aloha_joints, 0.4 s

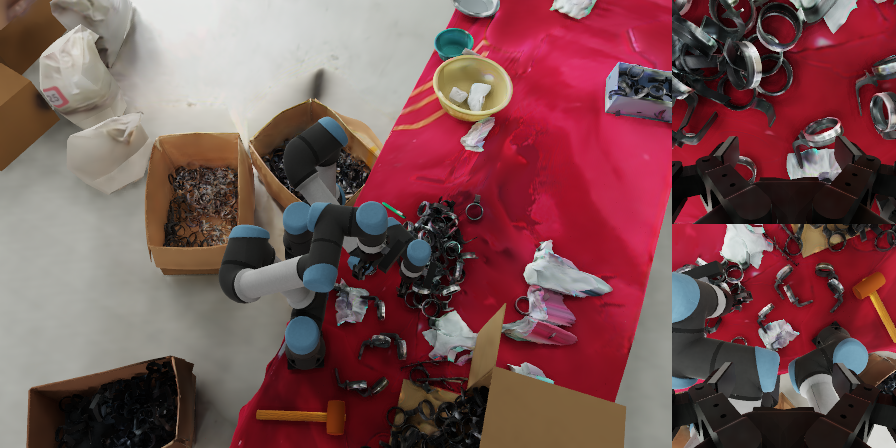R joints -194 -115 68 -45 -90 28, 226 -149 1321, 4 -2 -100, -66 -75 -1, 85. L joints -233 -89 111 -110 -93 -28, 378 -60 912, -6 1 -100, -41 -91 2, 85. Camera 98 -733 2726, 2 46 -89, 100 -7 -1
[-4.058, -1.553, 1.944, -1.921, -1.616, -0.492, 1.00, -3.382, -2.005, 1.186, -0.792, -1.578, 0.480, 1.00]

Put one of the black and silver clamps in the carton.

[-4.300, -1.328, 1.902, -2.088, -1.645, -0.864, 1.00, -3.382, -2.004, 1.186, -0.792, -1.578, 0.480, 1.00]
